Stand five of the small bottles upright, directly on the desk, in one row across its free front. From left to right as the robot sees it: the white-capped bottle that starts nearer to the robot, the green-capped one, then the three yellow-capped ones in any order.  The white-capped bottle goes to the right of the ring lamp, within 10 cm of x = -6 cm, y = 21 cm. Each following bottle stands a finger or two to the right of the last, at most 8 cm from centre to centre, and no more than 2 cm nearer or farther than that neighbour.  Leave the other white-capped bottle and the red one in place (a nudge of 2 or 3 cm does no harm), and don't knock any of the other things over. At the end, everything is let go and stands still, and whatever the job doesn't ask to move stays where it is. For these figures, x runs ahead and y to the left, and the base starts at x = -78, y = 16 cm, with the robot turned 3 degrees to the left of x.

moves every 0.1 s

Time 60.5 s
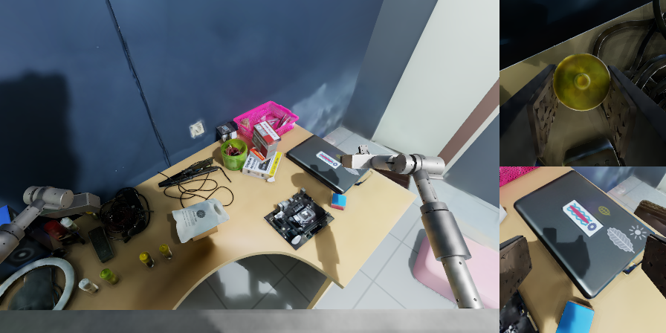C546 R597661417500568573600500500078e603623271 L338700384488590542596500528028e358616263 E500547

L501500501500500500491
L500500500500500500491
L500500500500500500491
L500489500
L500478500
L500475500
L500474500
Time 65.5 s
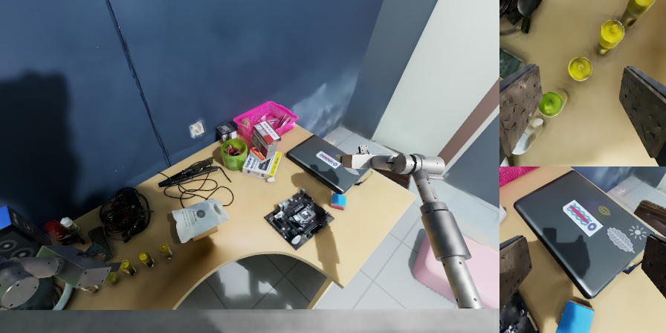C546 R597661416500568573600500500078e603623271 L392678324517590540592500461054e353598207 E500547

hold
hold
hold
hold
hold
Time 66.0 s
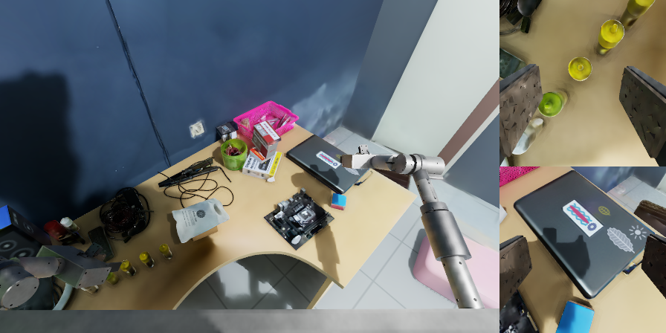C546 R597661416500568573600500500078e603623271 L392678324517590540592500461054e353598207 E500547

hold
hold
hold
hold
hold
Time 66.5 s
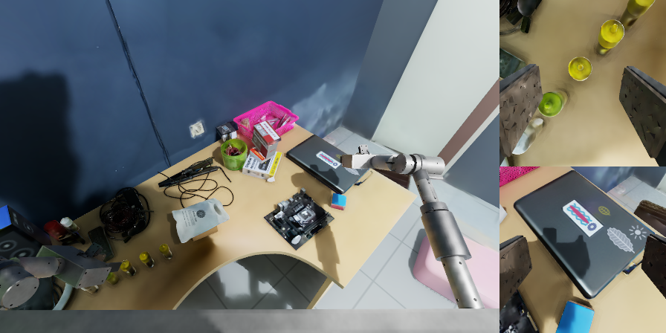C546 R597661416500568573600500500078e603623271 L392678324517590540592500461054e353598207 E500547

done
